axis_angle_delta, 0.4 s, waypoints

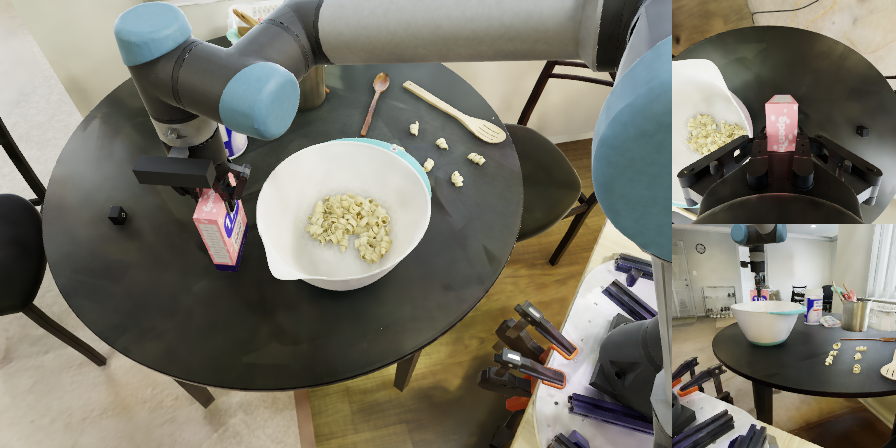R 675 209 192, 0 0 -100, 87 50 0, 29. Camera 273 446 732, 34 -47 -82, -81 -58 0

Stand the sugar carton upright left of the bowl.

position: -8.7 7.6 -1.8; rotation: 0.46 0.53 0.71 0.1; gripper: 0.0
